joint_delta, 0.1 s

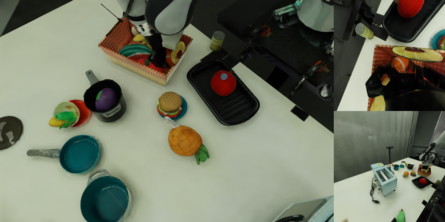R joints -13 44 -17 -111 18 132 25, 438 -254 43, -31 18 -94, 88 42 -21, 65. Camera 791 121 650, -30 -34 -89, -74 67 0

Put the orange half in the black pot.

R495499505496500510494458
